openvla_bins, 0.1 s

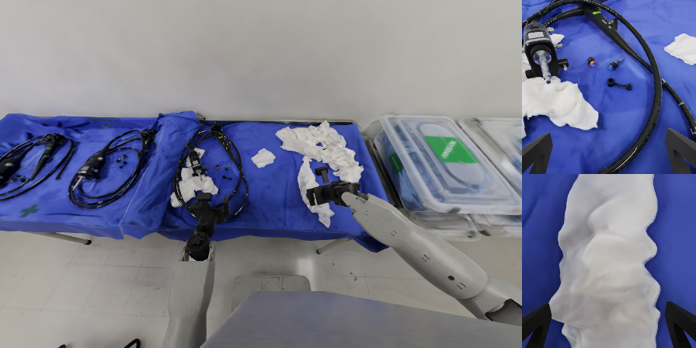R 245 82 720, -12 8 99, 96 -24 14, 89. L -189 99 676, -1 -58 81, 100 -1 1, 89. Camera 716, -1 -54 -84

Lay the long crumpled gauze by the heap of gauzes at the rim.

125 134 133 127 126 126 252 128 128 128 128 128 128 253
